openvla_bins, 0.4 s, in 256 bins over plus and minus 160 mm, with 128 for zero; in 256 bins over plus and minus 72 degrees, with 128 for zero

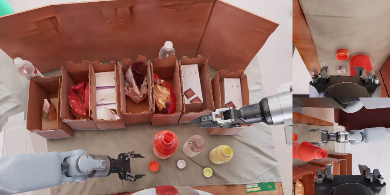R 144 73 768, -86 21 45, -50 -24 -83, 63. L -10 264 1057, 71 17 69, -7 -95 31, 63. Camera 1172, 0 -31 -95

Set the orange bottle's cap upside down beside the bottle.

128 128 128 128 128 128 157 107 120 99 128 128 128 158
